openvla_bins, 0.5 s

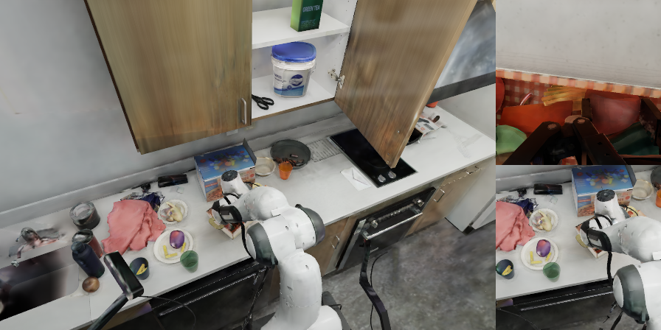R -31 275 1424, 12 68 72, -60 63 -49, 46. Camera 1251, 0 -71 -70

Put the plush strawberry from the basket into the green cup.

128 128 128 128 128 128 19
